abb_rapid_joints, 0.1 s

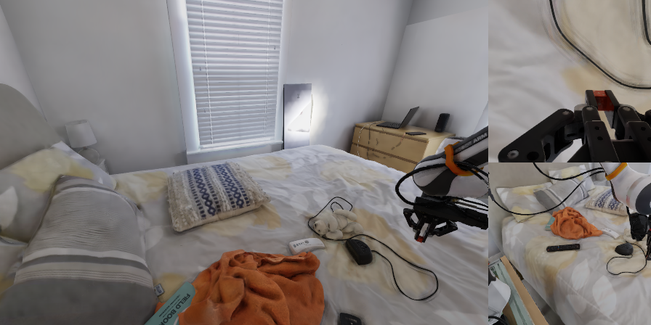R joints -21 39 -6 -105 6 144 25, 580 -293 103, 1 0 -100, 83 55 1, 15. Camera 281 422 600, 88 -28 -38, -32 -95 -2
MoveAbsJ [-21.3,38.8,-6.0,-104.5,5.8,144.0,25.3], vmax, fine, tool0;
g_MoveTo 15.4;

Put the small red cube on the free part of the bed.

MoveAbsJ [-24.3,41.6,-6.4,-99.0,5.8,140.2,22.2], vmax, fine, tool0;
g_MoveTo 0.2;
